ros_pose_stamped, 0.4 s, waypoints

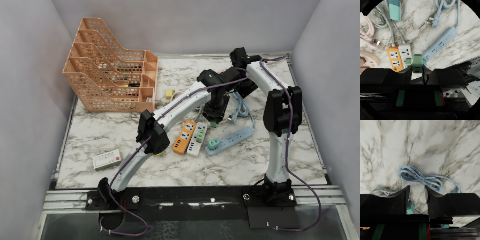R 458 -249 77, 28 -36 -89, -86 -52 -5, 43. L 285 -101 138, 17 -20 -96, -39 -91 12, 27. Camera -180 46 948, 50 -1 -87, -2 -100 0
right_pose: {position: {x: 0.4578, y: -0.2489, z: 0.0773}, orientation: {x: 0.843, y: -0.484, z: 0.216, w: 0.092}}
right_gripper: {position: 0.0432}
left_pose: {position: {x: 0.2848, y: -0.1009, z: 0.1380}, orientation: {x: 0.972, y: -0.191, z: 0.105, w: 0.083}}
left_gripper: {position: 0.0266}

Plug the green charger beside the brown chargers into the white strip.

right_pose: {position: {x: 0.4598, y: -0.2502, z: 0.0796}, orientation: {x: 0.842, y: -0.481, z: 0.225, w: 0.095}}
left_pose: {position: {x: 0.2877, y: -0.0708, z: 0.1077}, orientation: {x: 0.979, y: -0.189, z: 0.078, w: 0.016}}
left_gripper: {position: 0.0000}
